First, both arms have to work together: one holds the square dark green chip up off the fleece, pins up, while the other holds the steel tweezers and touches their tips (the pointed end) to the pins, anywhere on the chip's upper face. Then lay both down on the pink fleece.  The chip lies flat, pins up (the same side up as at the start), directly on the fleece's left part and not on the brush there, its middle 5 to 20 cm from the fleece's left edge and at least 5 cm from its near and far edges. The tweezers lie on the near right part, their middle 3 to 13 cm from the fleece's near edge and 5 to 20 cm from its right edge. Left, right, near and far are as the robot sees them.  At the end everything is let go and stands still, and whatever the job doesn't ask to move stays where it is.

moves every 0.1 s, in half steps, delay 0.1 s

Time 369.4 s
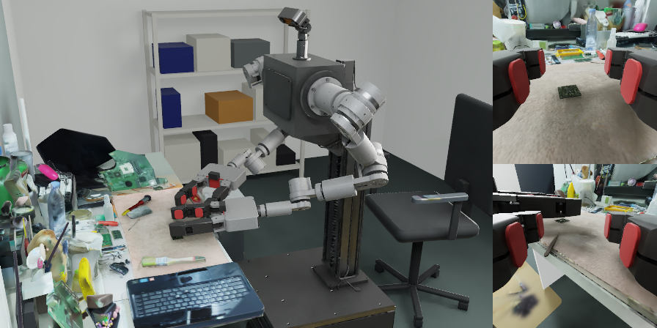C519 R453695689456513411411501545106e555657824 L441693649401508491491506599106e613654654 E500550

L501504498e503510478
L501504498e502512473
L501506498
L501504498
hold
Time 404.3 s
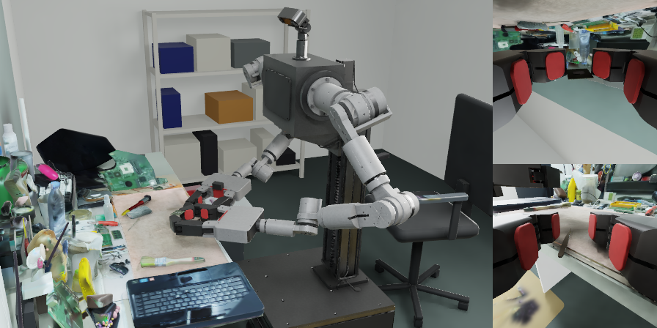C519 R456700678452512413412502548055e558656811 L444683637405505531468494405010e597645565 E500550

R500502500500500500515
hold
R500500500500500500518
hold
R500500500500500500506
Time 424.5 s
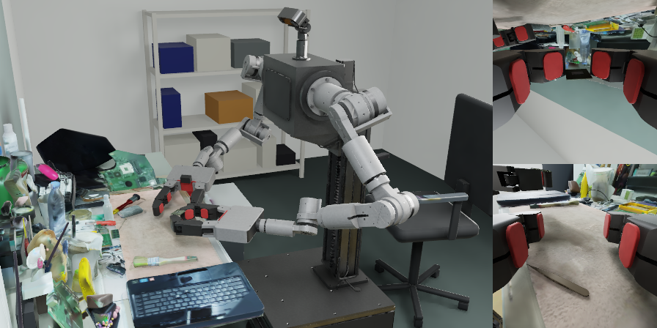C519 R435697677479520404402501522106e504660833 L444683637405505532468494405007e597645565 E500550

R496502499
R496502501500498500500
R496502501
R496502499501498498500
R496502499
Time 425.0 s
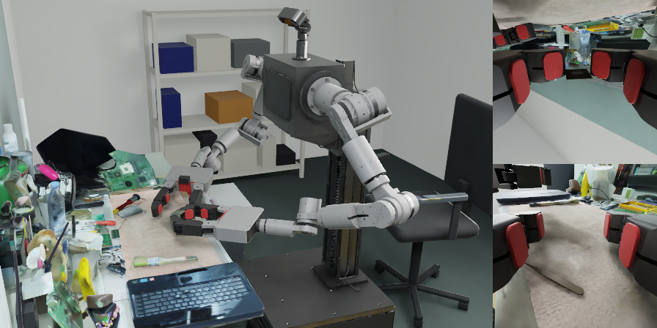C519 R434698677480520404402501520106e502659832 L444683637405505532468494405007e597645565 E500550

R496502501500498500500
hold
hold
hold
hold
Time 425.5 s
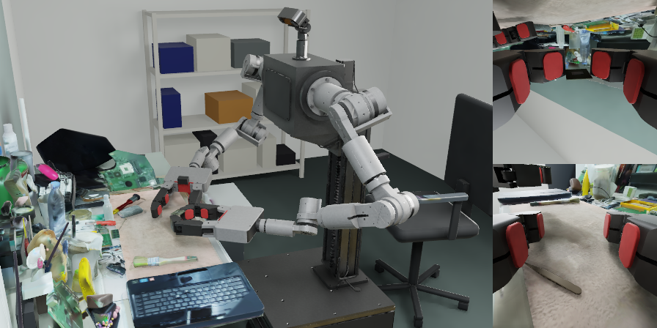C519 R434699677481521404402502519106e501659832 L444683637405505532468494405007e597645565 E500550

R500502500
R500504500
R500504500
R500504500
R500504500
R500504500
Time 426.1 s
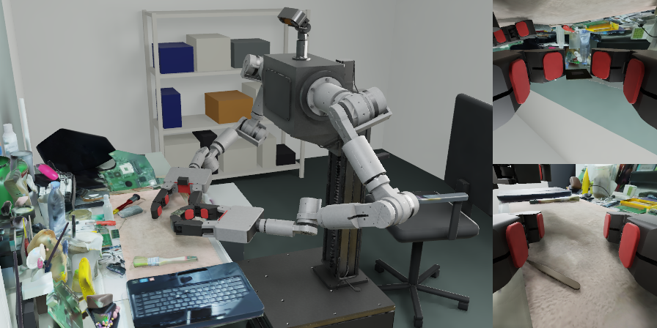C519 R433700678481521404402501519106e501659832 L444683637405505532468494405007e597645565 E500550

R500504500
R501504498
R500506500
R500506500
R500504500
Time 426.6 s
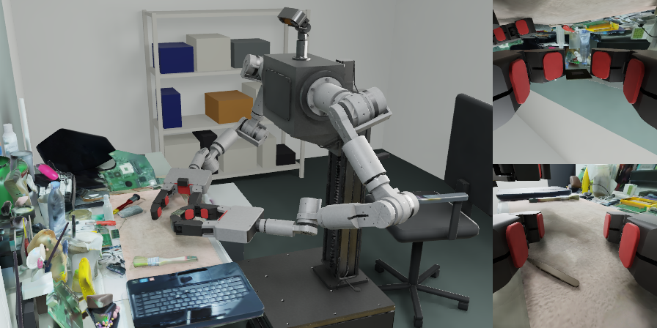C519 R433701678481521404402501519106e501659831 L444683637405505532468494405007e597645565 E500550

R500504500
R500506500
R502506501
R500500500
R500500500
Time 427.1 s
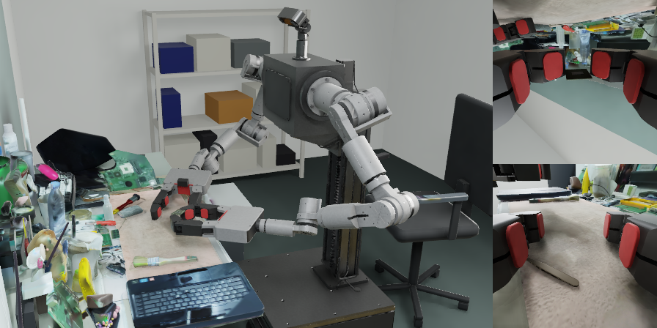C519 R433701678481521404402501519106e501660830 L444683637405505532468494405006e597645565 E500550

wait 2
R500502500
R500504500
R504504499
R509502499
R511502499
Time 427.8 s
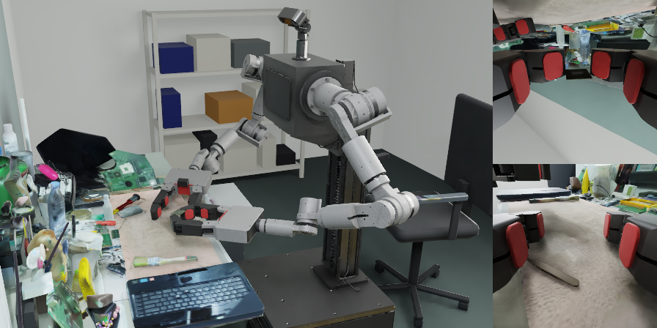C519 R433701678481520404402501519106e502660830 L444683637405505532468494405006e597645565 E500550

R513502500
R509502499
R507502498
R509502499
R508502501
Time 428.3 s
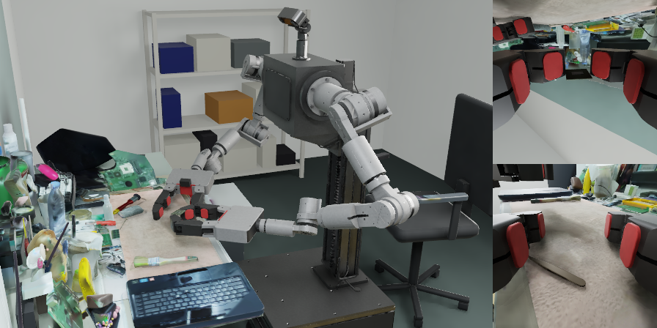C519 R436701677481520404402501520106e503660831 L444683637405505532468494405006e597645565 E500550

R508502501
R509502499
R509502499
R506502500
R506502500
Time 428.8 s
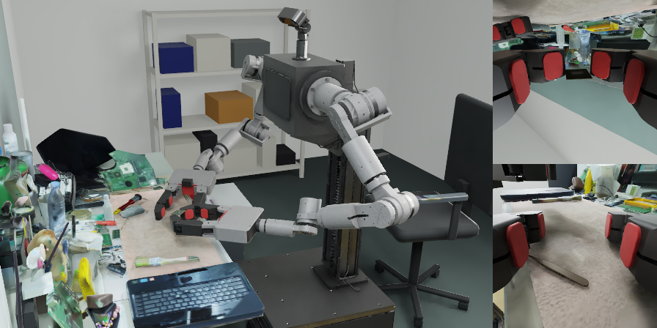C519 R438701677481520404402501520106e505660831 L444683637405505532468494405006e597645565 E500550

R504502499
R504502499
R506502500
R506502500
R504502499
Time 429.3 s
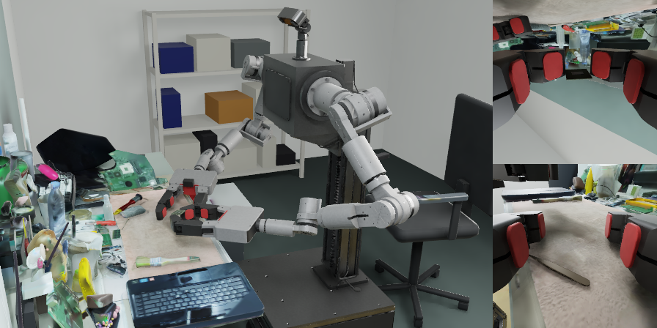C519 R439701677481520404402501520106e505660832 L444683637405505532468494405006e597645565 E500550

R504502499
R504502499
R506502500
R506502500
R506502500
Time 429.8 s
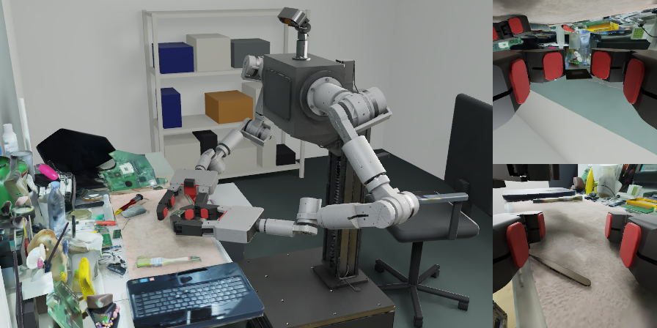C519 R440701677481520404402501520106e506660832 L444683637405505532468494405006e597645565 E500550

R504502499
hold
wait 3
R503502499
R504504499501500498500
R509504499
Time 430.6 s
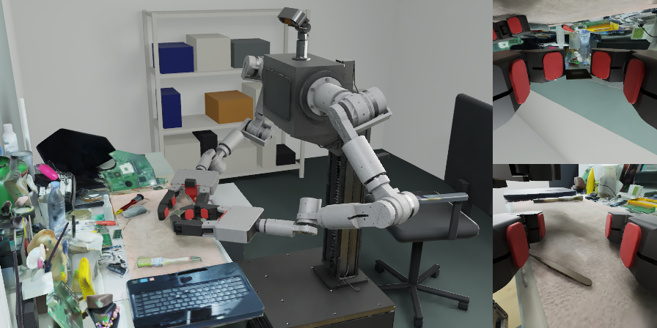C519 R441701677481520404402501520106e507661832 L444683637405505532468494405006e597645565 E500550

R511502497
R509502499
R508504501
R509504499
R509502499
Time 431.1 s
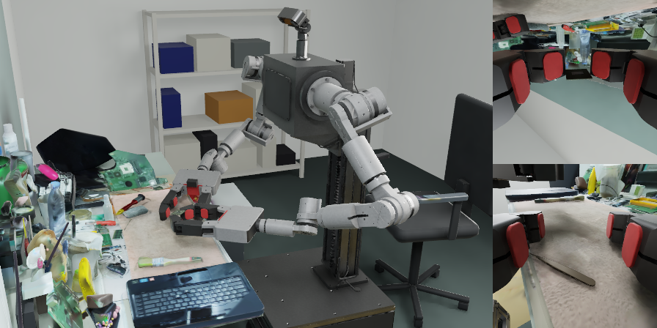C519 R443701676481520404402501519106e508661832 L444683638405505532468494405006e597645565 E500550

R507502498
R507502498
R506502500
R506502500
R506502500
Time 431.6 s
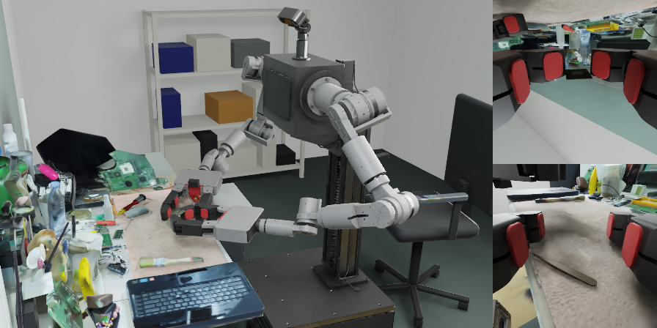C519 R444701676481521404402501520106e509661832 L444683638405505532468494405006e597645565 E500550

R506502500
R504504499
R505502497
R507502498
R506504500
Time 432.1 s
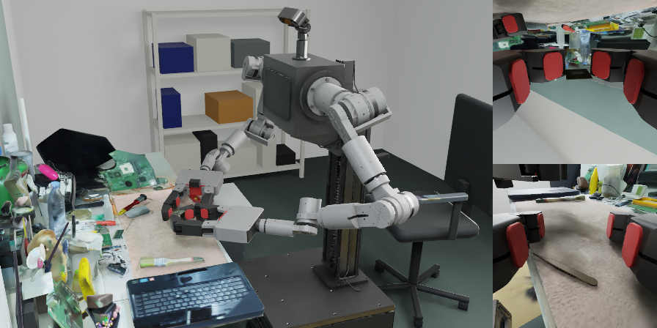C519 R445701676481521404402501520106e510661833 L444683638405505532468494405006e597645565 E500550

R506504500
R506502500
R506502500
R504502499
hold
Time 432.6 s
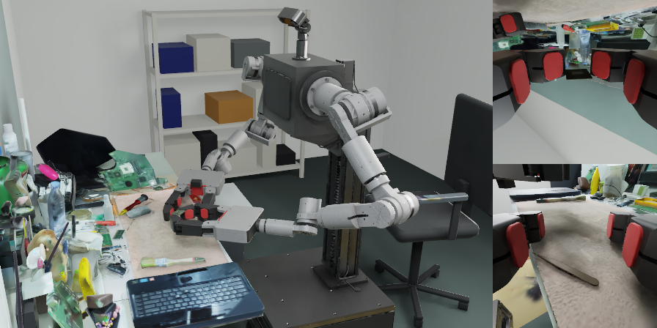C519 R446701675481520404402501519106e510661833 L444683638405505532468494405006e597645565 E500550

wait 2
R502480507
R503458511498496499500
R503472522498492499500
R501490528497490501500
R505496529496488501500
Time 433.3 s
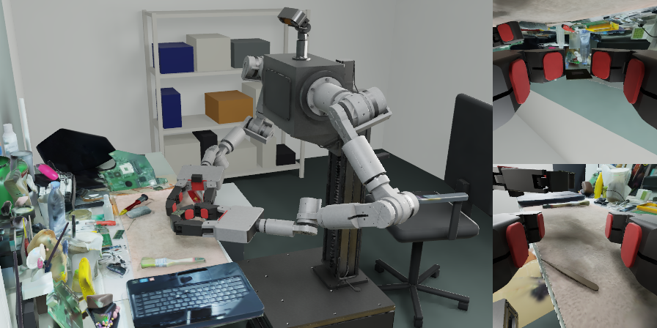C519 R448696677485520403401502515106e507659837 L444683638405505532468494405006e597645565 E500550

R506496527496488501500
R504494527496490499500
R503494524496490499500
R503496522497492501500
R502496520497492501500
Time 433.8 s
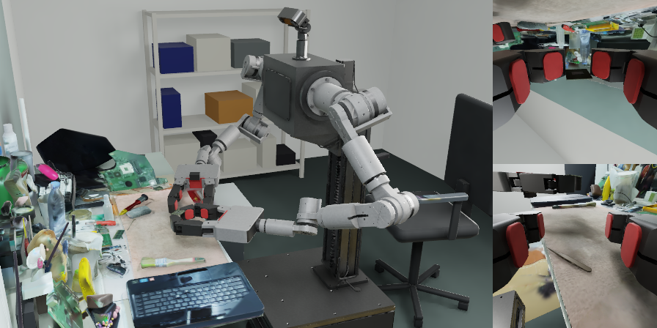C519 R450696684495517402400503506106e503657839 L444683637405505532468494405006e597645565 E500550

R503498518498492499500
R501498515498494499500
R504496514497494501500
R504498514
R502498513498496499500
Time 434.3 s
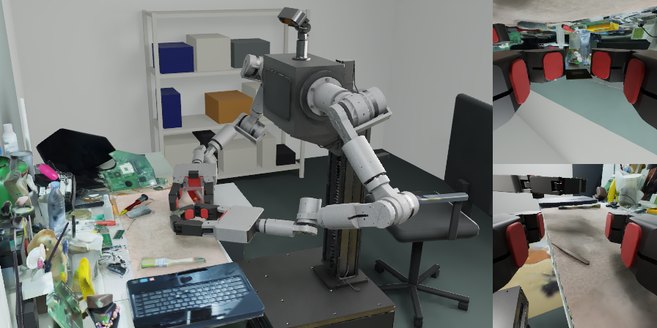C519 R451695689501515401400503500106e500656839 L444683638405505532468494405006e597645565 E500550

R501498511
R501498509497496501500
R501498509
R499498508500496500500
R500498506
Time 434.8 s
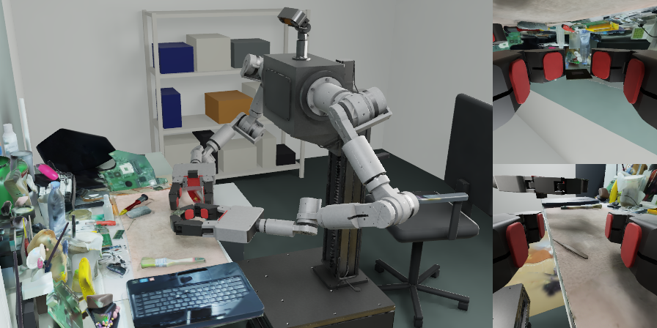C519 R451696692503514401400503497106e498656839 L444683637405505532468494405006e597645565 E500550

R502498507498498499500
R503500505
R501500504500498500500
R501500504
R501498504499498502500
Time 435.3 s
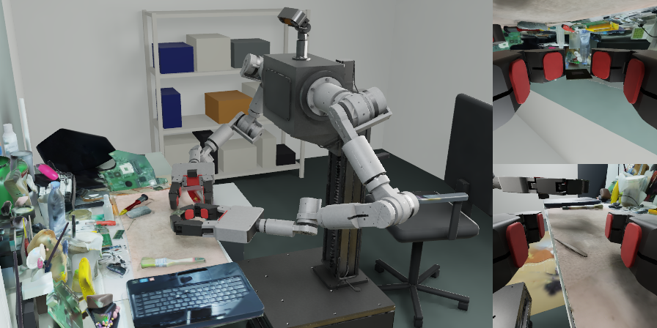C519 R450695693505513401400503495106e497655839 L444683637405505532468494405006e597645565 E500550

R501498504497496501500
R503498505
R501498504
R501500504
R501498504500498500500
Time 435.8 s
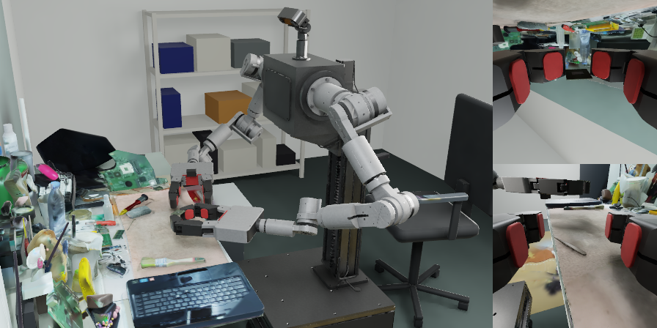C519 R450695694507513401400502494106e495655839 L444683637405505532468494405006e597645565 E500550

R501500504
R501498504498498499500
hold
hold
hold
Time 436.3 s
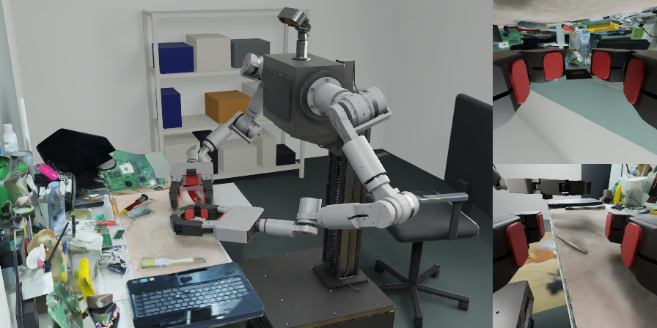C519 R451695696508512401400503492106e495654839 L444683637405505532468494405006e597645565 E500550

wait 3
R498502499
R498504499
R499504497
R499504497
R499504497
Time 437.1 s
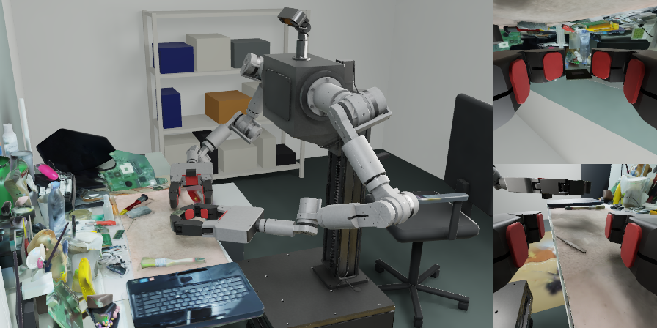C519 R450696696508512401400502492106e494655839 L444683637405505532468494405006e597645565 E500550

R499504497
R499504497
R499504497
R499506497
R499504497
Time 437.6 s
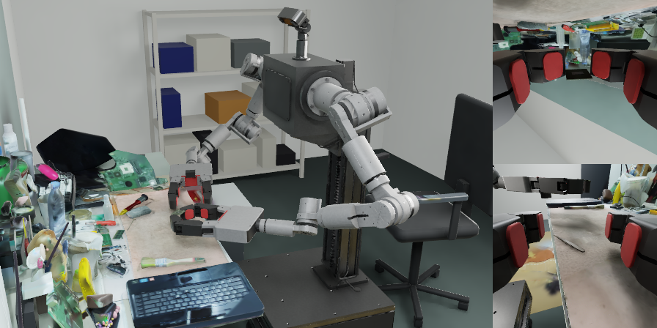C519 R450696695508512401400502492106e494655838 L444683637405505532468494405006e597645565 E500550

R499504497
R499504497
R499504497502500501500
R499506497
R499506497
